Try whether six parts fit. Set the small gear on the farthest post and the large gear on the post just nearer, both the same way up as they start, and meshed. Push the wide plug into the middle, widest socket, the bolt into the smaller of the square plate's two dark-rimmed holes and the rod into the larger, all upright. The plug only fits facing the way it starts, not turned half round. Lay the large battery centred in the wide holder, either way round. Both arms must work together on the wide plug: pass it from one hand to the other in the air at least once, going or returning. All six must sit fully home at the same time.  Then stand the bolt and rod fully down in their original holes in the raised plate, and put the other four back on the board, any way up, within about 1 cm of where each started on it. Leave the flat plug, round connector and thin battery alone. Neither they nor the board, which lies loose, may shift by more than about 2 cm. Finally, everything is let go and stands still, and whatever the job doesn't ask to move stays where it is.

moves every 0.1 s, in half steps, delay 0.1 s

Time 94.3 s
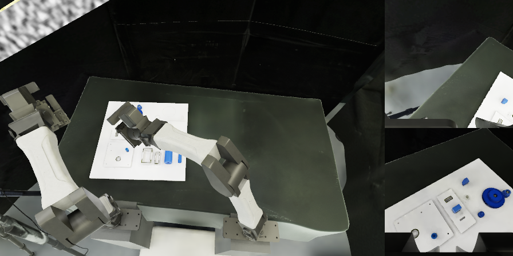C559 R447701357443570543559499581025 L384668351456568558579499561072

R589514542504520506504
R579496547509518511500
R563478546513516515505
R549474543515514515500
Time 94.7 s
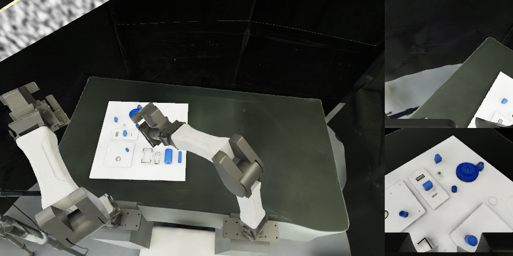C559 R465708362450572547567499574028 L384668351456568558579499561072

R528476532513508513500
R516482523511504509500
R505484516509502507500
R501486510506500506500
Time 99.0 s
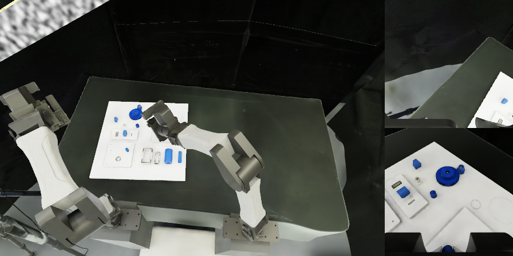C559 R467714371448566554572499570015 L384668351456568558579499561072

R502500498500500500487
R502500500500502500487
R502500500500500500487
R502488500
R502478498
R502456498
R502436500
R475420484502494496490
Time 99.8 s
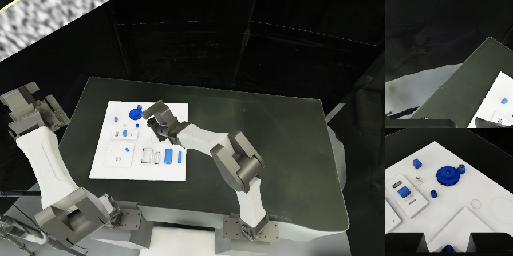C559 R467713371449567554572499570013 L384668351456568558579499561072

R450412465501490492490
R420432445501482486490
R404464422501476480490
R412504420496476474490
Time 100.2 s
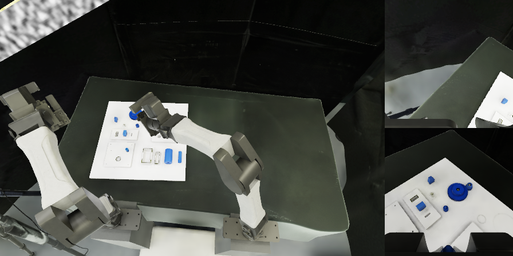C559 R457698368445565552567497574013 L384668351456568558579499561072

R431542427492480466490
R450556437492486464490
R454546445494486466490
R461528453496488472490
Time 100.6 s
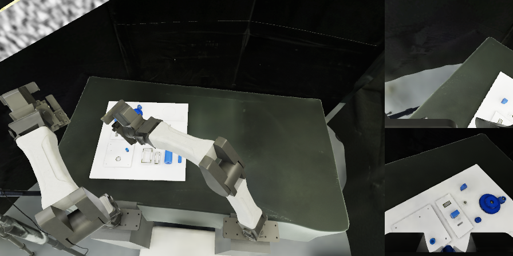C559 R441698357445570544556492582013 L384668351456568558579499561072

R459518455498488476490
R463518456499488478490
R465524458498488476490
R469536460498488476490
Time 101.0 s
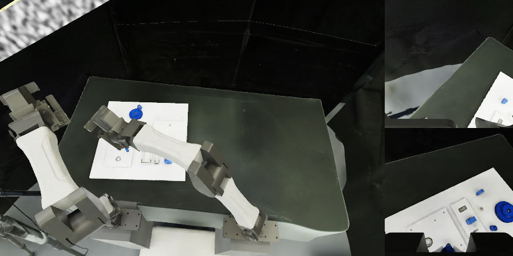C559 R432698351446574541549489586013 L384668351456568558579499561072

R471544460498490476490
R488558467497494478490
R498566474497496482490
R509566481499500486490
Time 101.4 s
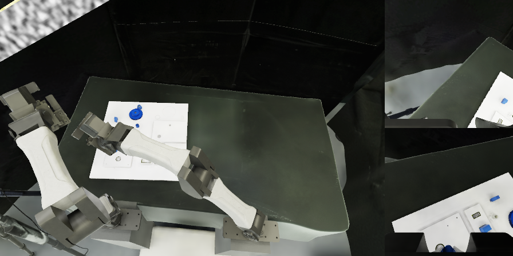C559 R425701347448577537544486589013 L384668351456568558579499561072

R509562489499500490490
R503552490501500492490
R495532492
R490518495
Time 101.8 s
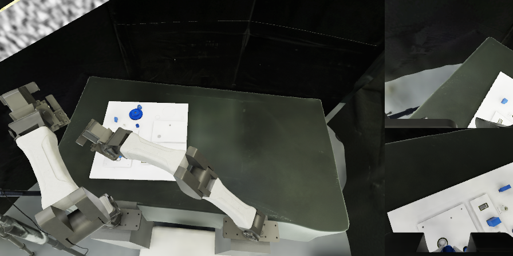C559 R427708345453580536543486589013 L384668351456568558579499561072

R491518493
R495518492
R497518492
R499518492
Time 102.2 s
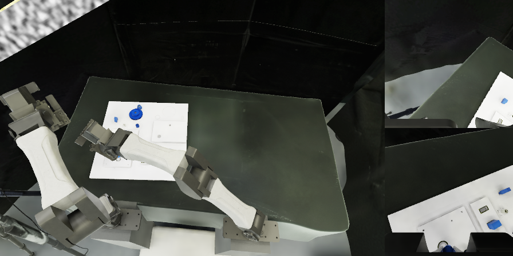C559 R426708345451579537543485589013 L384668351456568558579499561072

R499518492
R499518492
R500512496
R500510500
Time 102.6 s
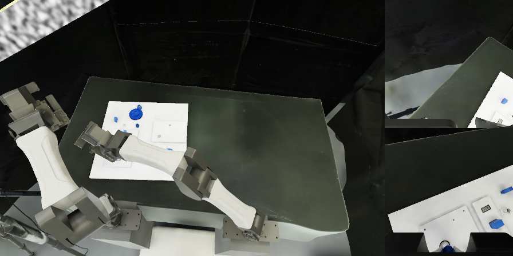C559 R426710344452579537543484589013 L384668351456568558579499561072

R502510502
R502508502
R502508502
R502504502
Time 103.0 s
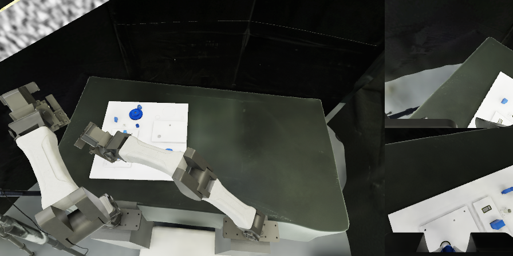C559 R426710344452580537543484589013 L384668351456568558579499561072

hold
R500496502
R500496502
R500496502
hold
hold
R500496498
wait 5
R500496498
R498498496
R498500496
R498500496
R498500496
R498500496
R500500496
R498500496
R500500496
R498500496
hold
hold
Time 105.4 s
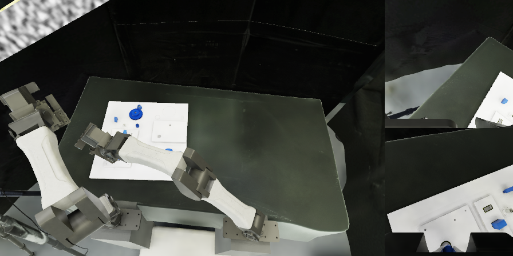C559 R426711344453580537542484589013 L384668351456568558579499561072

hold
hold
R502502500
R502506500
R502508500
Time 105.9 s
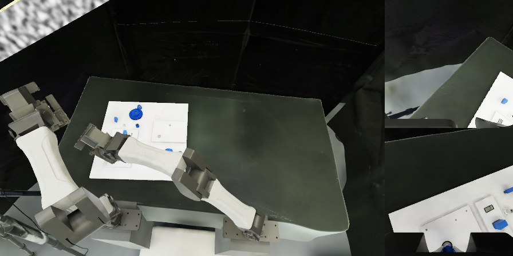C559 R426711343453580537542484589013 L384668351456568558579499561072

R500508500
R498504502
R498506500
R498506500
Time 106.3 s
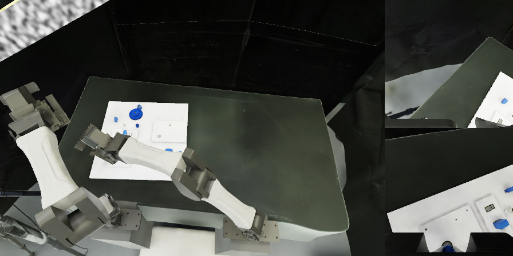C559 R426712344453580537542484589013 L384668351456568558579499561072

R500508500
R498508498
R498510498
R498510500
R498510498
R498510498
R498510500
R498510498
R498510498
R500510498
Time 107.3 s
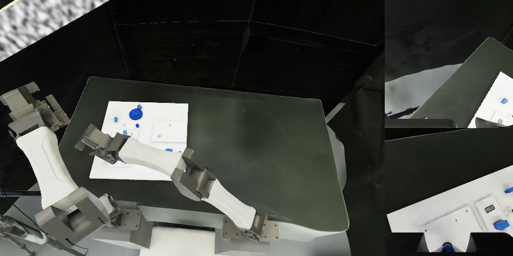C559 R425712344452580537543484589013 L384668351456568558579499561072

R500508500
R502508500
R502506500
R502506500
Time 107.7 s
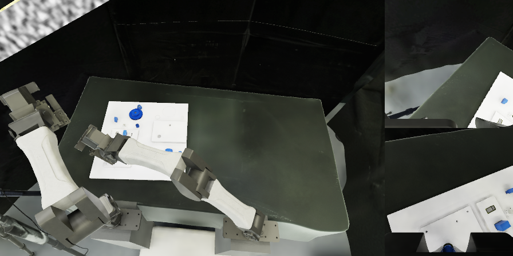C559 R425713344452579538543484589013 L384668351456568558579499561072

R502504500
hold
hold
hold
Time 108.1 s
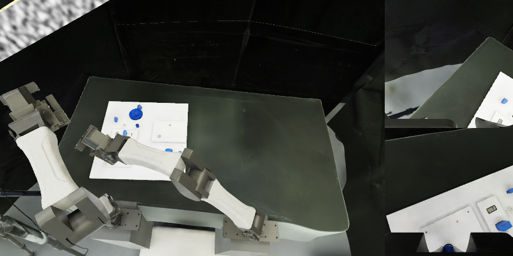C559 R425714344452579537543484589013 L384668351456568558579499561072

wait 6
R504500500498502500490
R504498500498502502490
R504500500498502504490
R504498500499500508490
R506500498497500510490
R506498498497500514490
R506498500495500516490
R508498499495500518490
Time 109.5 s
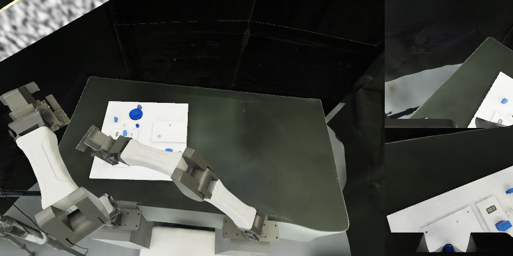C559 R425714343449577538543485589013 L384668351456568558579499561072

R508498499493500519490
R506496502495500518490
R506494500495500516490
R506494500495500516490
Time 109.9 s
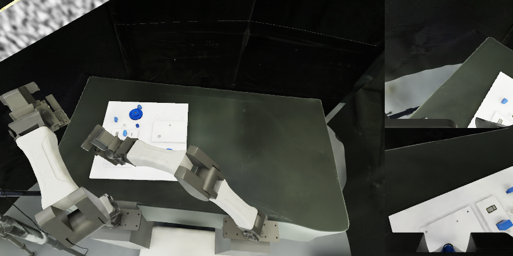C559 R426714344443574537544489589013 L384668351456568558579499561072

R506494500495500516490
R506494500495500516490
R506494500497500514490
R506494500497500512490
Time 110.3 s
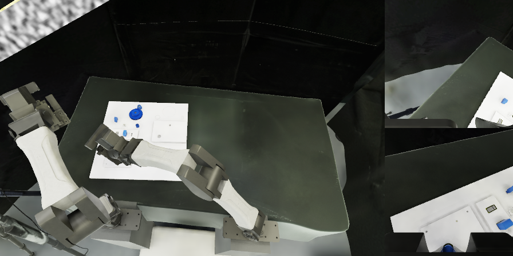C559 R427714344439570536545493589013 L384668351456568558579499561072

R504494500497500512490
R504494500497500510490
R504494500497500510490
R504494500499500510490
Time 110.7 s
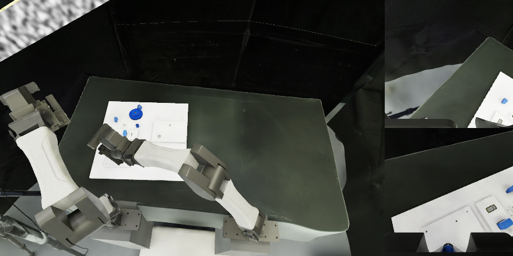C559 R427714344436569536545496589013 L384668351456568558579499561072

R504496500499500508490
R502498500498500506490
hold
hold
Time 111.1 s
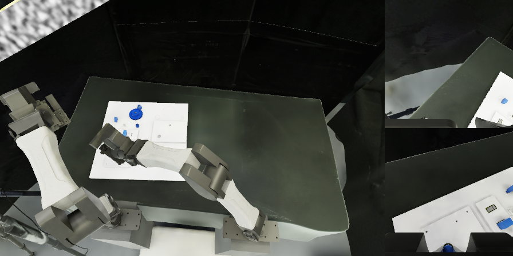C559 R427714344434567535546498589013 L384668351456568558579499561072

hold
hold
hold
hold
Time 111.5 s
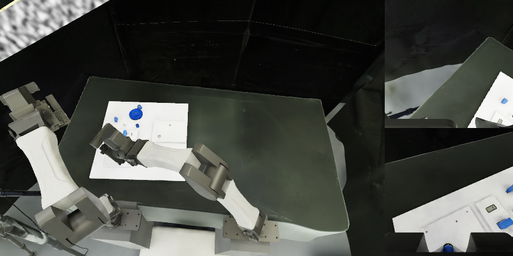C559 R427714344434566535546498589013 L384668351456568558579499561072

hold
hold
R500498500500500500515
R500498500500500500515
R500498500500500500515
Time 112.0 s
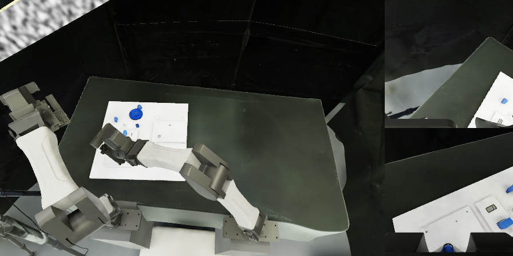C559 R427714344434566535546499589021 L384668351456568558579499561072

R498494502
R494488504
R494488504
R494474504
R494462504
R500428504
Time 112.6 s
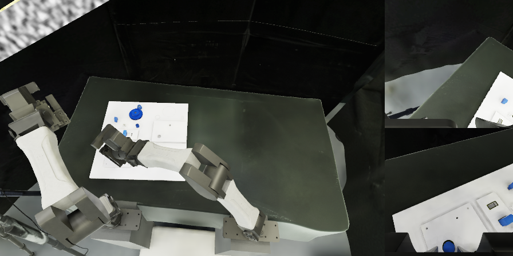C559 R428715343435568534545499589029 L384668351456568558579499561072

R504394506
R522388506502518506500
R541400507502534506500
R569438507498550502504
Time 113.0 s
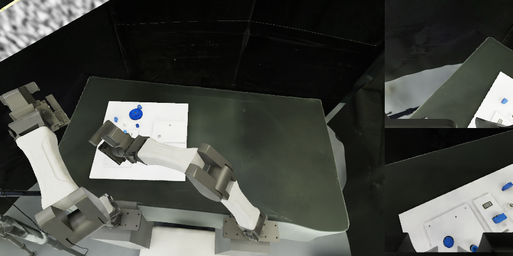C559 R430706343436568535548500588029 L384668351456568558579499561072

R591482506494560496500
R606516503491564491507
R608524503491566489500
R607514505493568492506
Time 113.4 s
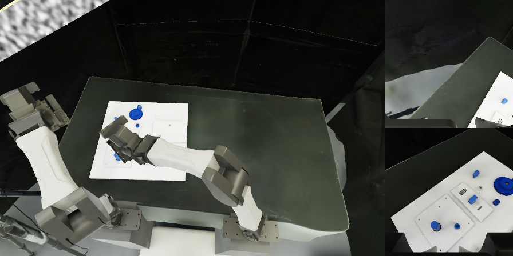C559 R443702343448570548569502572034 L384668351456568558579499561072

R603498507496568496500
R601492507496570498505
R603492507496570498500
R605498507496570496506
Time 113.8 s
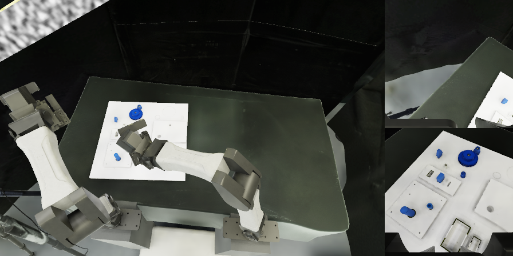C559 R457703342467574558588501548039 L384668351456568558579499561072

R611506506496570494500
R599508505496564494505
R584508504498560494500
R568514503500544496500
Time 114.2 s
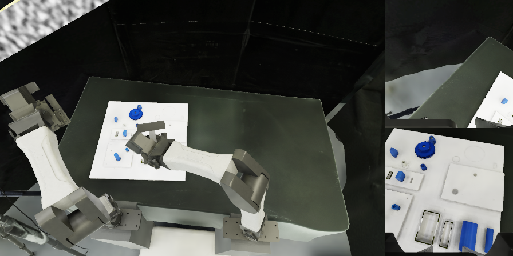C559 R471705342489577562598500518045 L384668351456568558579499561072

R556522502502530496500
R540524503504518498500
R522518506504510500500
R505502512506506504500
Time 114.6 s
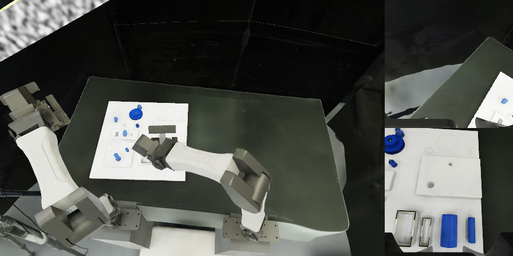C559 R480710341500579561600497504045 L384668351456568558579499561072

R495492514508504505500
R493488515508504505500
R495490512508504503500
R497490512508504503500
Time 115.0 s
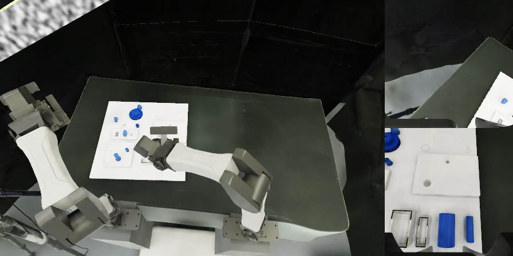C559 R480711341501579561600497502045 L384668351456568558579499561072

R497490512508502503500
R497490510506502502500
R498492506
R498494504
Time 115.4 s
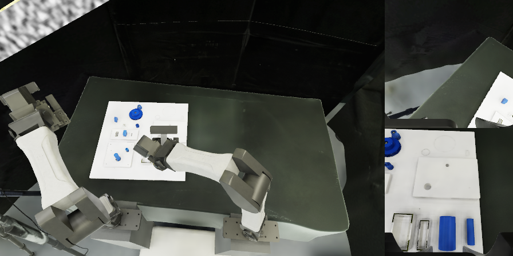C559 R480710342501578563600498501045 L384668351456568558579499561072

R498494502
R498496502
R498496500
R496496500
R496496500
R498496500
R498498500
hold
R498498500
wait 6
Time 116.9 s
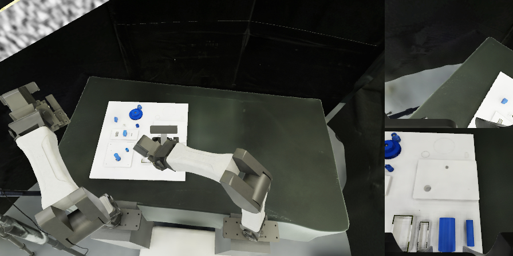C559 R480710342501577564600498501045 L384668351456568558579499561072

hold
R498506506
R499514512
R497524520500500502500
R496534526
R498544524498500500500
R499556518
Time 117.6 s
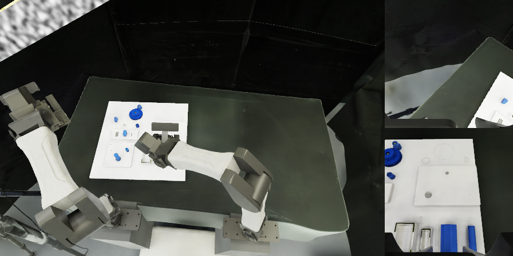C559 R479709346500575566600502498045 L384668351456568558579499561072

R502564506494496494500
R504564498493494492500
R507560491491494493500
R509558491491494491500
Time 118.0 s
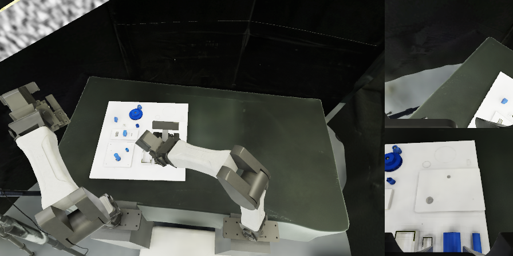C559 R478711349498574567600504498045 L384668351456568558579499561072

R511554489491496491500
R513552489491496489500
R515550487491496489500
R515550487491496489500
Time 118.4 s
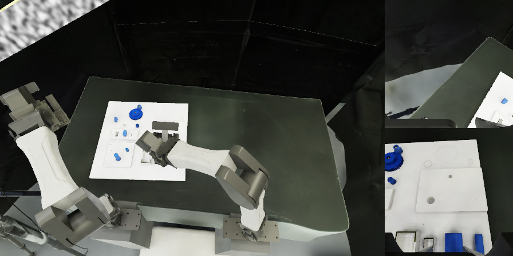C559 R477712349498574567600505498045 L384668351456568558579499561072

R515550487491496489500
R515544489491496489500
R510526493494496494500
R502506498
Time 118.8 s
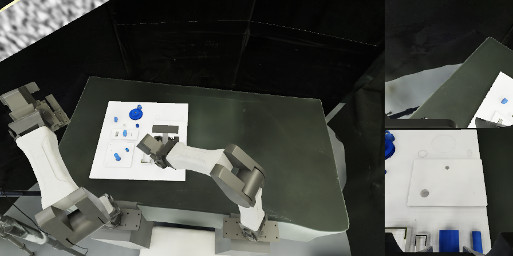C559 R479718347500577564600500499045 L384668351456568558579499561072

R498496502
R496494502
R498494500
R498494500
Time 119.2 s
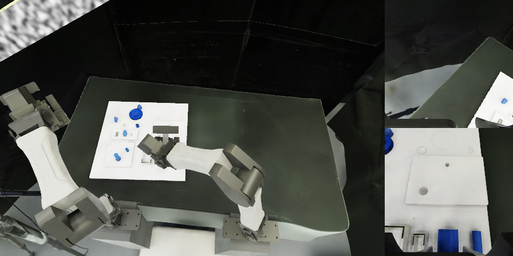C559 R479719347500577563600500500045 L384668351456568558579499561072

R500494500
R500494500
R500494500
R500494500
R500494500
R500494500
R500496500
R500496500
R500496500
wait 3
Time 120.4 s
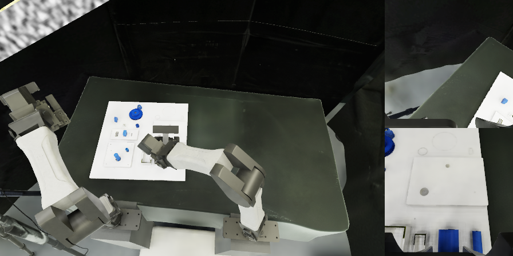C559 R479718347499577564600500500045 L384668351456568558579499561072

hold
hold
R500500500500502498475
R500500500500502498475
R500500500500500498485
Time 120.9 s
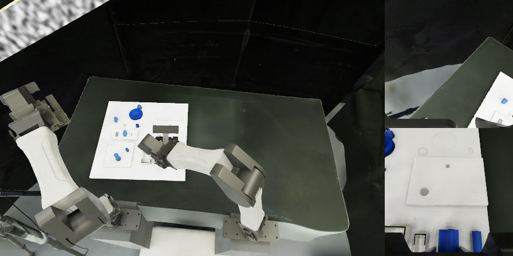C559 R479718347499577564600500500031 L384668351456568558579499561072

R500500500500500498492
R500500500500500498492
R500500500500500500492
R500484502
R500470502
R496444500
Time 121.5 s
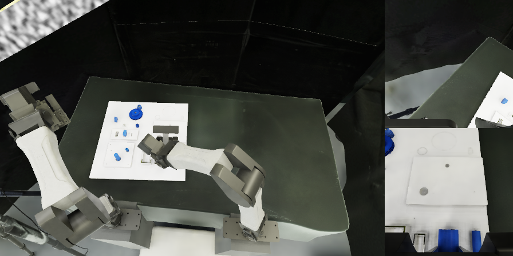C559 R480718347500577563600499500028 L384668351456568558579499561072

R488420505
R470420506500502504490
R458432507496502504490
R450462503492502501490
